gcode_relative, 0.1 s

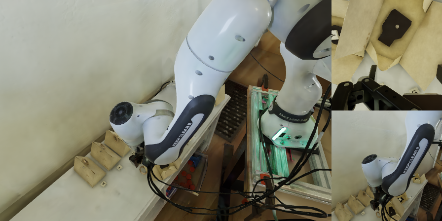R 475 230 68, -7 -22 -97, 33 91 -23, 88. Camera 298 571 764, 19 -64 -75, -96 -29 0

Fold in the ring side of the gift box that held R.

G91 G1 X-1.5 Y-4.1 Z-1.8 A1.6 B-0.5 C0.0 S88.1
